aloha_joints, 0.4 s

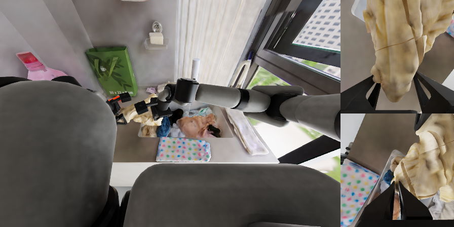R joints -55 23 -66 -126 -13 56 -66, 392 132 106, 4 37 -93, 87 44 21, 9. L joints -44 99 -50 -128 41 31 -39, 411 304 84, 23 -30 -92, -84 -54 -3, 69. Torso joints 584. Base. Camera 64 61 472, 70 0 -71, 0 -100 0
[-0.770, 1.731, -0.878, -2.243, 0.711, 0.544, -0.683, 0.76, -0.959, 0.401, -1.150, -2.196, -0.222, 0.975, -1.152, 0.10, 0.584, 0.000, 0.000, 0.000]

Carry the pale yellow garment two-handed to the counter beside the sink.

[-0.753, 1.813, -0.888, -2.152, 0.695, 0.403, -0.753, 0.32, -0.977, 0.220, -1.175, -2.072, -0.237, 1.013, -1.152, 0.00, 0.584, 0.000, 0.000, 0.000]
